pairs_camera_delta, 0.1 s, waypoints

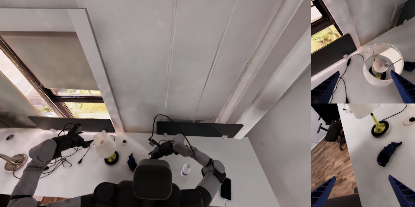R -65 398 987, -81 45 38, 32 -22 92, 103. L -477 230 946, 34 -4 94, 84 47 -28, 103. Camera 1293, 0 -68 -73

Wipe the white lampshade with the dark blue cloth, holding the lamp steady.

R: position x=-21 y=+9 z=-6 rotation rx=+3.9 ry=+2.8 rz=-7.4 | L: position x=+0 y=+0 z=+0 rotation rx=+0.0 ry=+0.0 rz=+0.0
